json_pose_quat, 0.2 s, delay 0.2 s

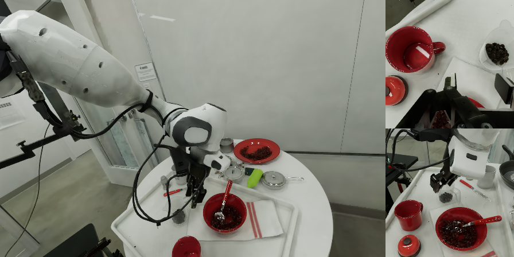R 494 -91 151, -42 21 -88, 45 89 -1, 51. Camera 300 -468 594, 55 73 -39, 71 -66 -24
{"arm": {"position": [0.494, -0.091, 0.151], "rotation": [0.236, -0.227, -0.944, -0.053], "gripper": 0.051}}

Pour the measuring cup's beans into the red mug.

{"arm": {"position": [0.557, -0.057, 0.147], "rotation": [0.356, -0.197, -0.911, -0.070], "gripper": 0.052}}
